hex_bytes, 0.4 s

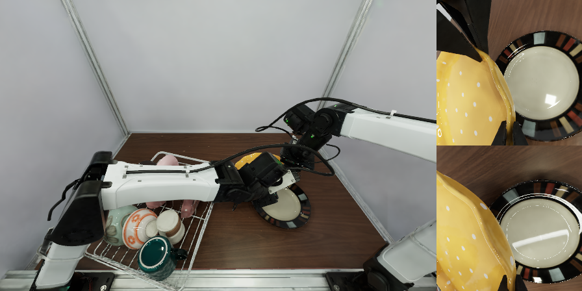R 233 422 379, -20 97 17, 89 25 -38, 5. L 163 435 318, 55 66 51, 28 43 -86, 5. Camera 582, 0 63 77, 100 0 0

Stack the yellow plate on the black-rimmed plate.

7F67FD8008037F97FFFFF8207F37F77FE8127FAA94
